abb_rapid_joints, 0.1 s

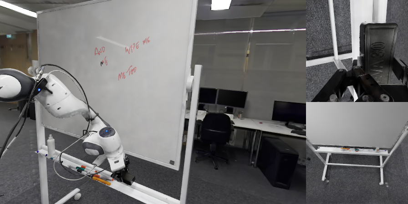R joints -32 10 1 -137 49 164 18, 485 -311 112, 42 -3 -91, 90 -8 42, 52. Camera -186 -717 680, 92 36 -17, 37 -93 7
MoveAbsJ [-32.2,10.3,0.7,-136.6,48.6,163.8,17.8], vmax, fine, tool0;
g_MoveTo 52.4;

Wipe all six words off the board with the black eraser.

MoveAbsJ [-34.7,-2.6,2.6,-142.7,63.9,161.1,3.5], vmax, fine, tool0;
g_MoveTo 11.7;
